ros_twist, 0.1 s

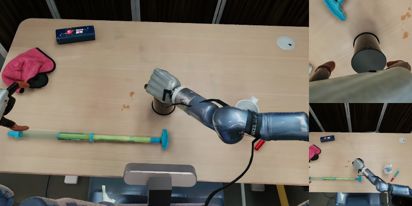R 419 -2 134, 19 -13 -97, 54 84 0, 95, tips -7 73 138, -10 154 142, -20 84 86, -32 86 70, -46 89 58. L 300 391 215, 39 -47 -79, 91 6 41, 105, tips 4 66 138, 14 157 140, 21 81 89, 33 83 69, 50 84 62. Camera 0 9 853, 47 3 -88, 7 -100 0

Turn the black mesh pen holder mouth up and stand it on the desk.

right_twist: {linear: {x: 0.071, y: 0.003, z: 0.006}, angular: {x: 0.00, y: 0.00, z: 0.00}}
right_gripper: {position: 0.101}
right_thumb: {thumb_x: 0.000, thumb_y: 0.000, thumb_z: 0.000}
right_index: {index_x: 0.000, index_y: 0.000, index_z: 0.000}
right_middle: {middle_x: 0.000, middle_y: 0.000, middle_z: 0.000}
right_ring: {ring_x: 0.000, ring_y: 0.000, ring_z: 0.000}
right_little: {little_x: 0.000, little_y: 0.000, little_z: 0.000}
left_twist: {linear: {x: 0.000, y: 0.000, z: 0.000}, angular: {x: 0.00, y: 0.00, z: 0.00}}
left_gripper: {position: 0.105}
left_thumb: {thumb_x: 0.000, thumb_y: 0.000, thumb_z: 0.000}
left_index: {index_x: 0.000, index_y: 0.000, index_z: 0.000}
left_middle: {middle_x: 0.000, middle_y: 0.000, middle_z: 0.000}
left_ring: {ring_x: 0.000, ring_y: 0.000, ring_z: 0.000}
left_little: {little_x: 0.000, little_y: 0.000, little_z: 0.000}
